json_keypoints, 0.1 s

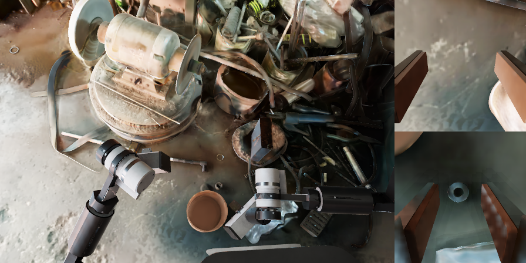R 282 18 28, 7 6 -100, 64 -77 0, 28. L 422 279 132, 9 -25 -97, 0 -97 25, 48. Camera 222 201 950, 37 -6 -93, -5 -100 5
{"right": {"points": [273.9, 11.0, 148.0, 266.8, 36.8, 28.5, 297.7, -0.3, 28.4]}, "left": {"points": [411.3, 308.5, 248.3, 421.8, 246.0, 140.9, 422.0, 312.2, 124.1]}}

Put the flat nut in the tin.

{"right": {"points": [274.5, 11.5, 139.8, 267.4, 35.9, 20.1, 297.5, -0.3, 20.2]}, "left": {"points": [411.2, 308.2, 248.4, 421.8, 246.7, 140.7, 422.0, 311.1, 124.4]}}
